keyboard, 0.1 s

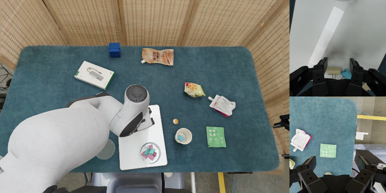R 463 567 66, 0 100 0, 5 0 -100, 85. L -17 833 196, -1 100 -3, -92 -2 -39, 46. Camera 869, 2 93 36, 100 -2 0

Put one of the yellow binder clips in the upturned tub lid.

L> r1
